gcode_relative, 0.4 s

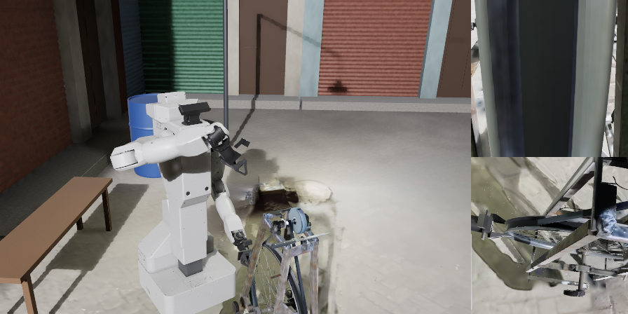R 636 -48 1163, 4 56 -83, 100 -7 0, 90. L 496 131 518, 95 -21 -23, -21 -98 -1, 40. Base. Head 0 41. Camera 2045 -982 1840, -79 51 -34, 54 84 0

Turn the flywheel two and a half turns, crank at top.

T1 G91 G1 X0.0 Y0.0 Z0.0 A0.0 B0.0 C0.0 S90.0
T2 G91 G1 X19.5 Y-2.6 Z68.6 A2.3 B10.4 C0.5 S33.1
